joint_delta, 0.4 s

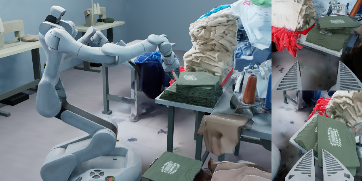R joints 2 -22 -65 -69 8 -26 60, 553 78 197, 28 57 -77, 93 4 38, 25. L joints 102 36 -49 -151 -107 74 51, 278 353 182, 76 0 -65, 0 -100 -1, 119. Base. Camera 336 -1858 806, -2 94 -34, 100 2 0

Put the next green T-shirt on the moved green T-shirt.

R504513494520502510496501
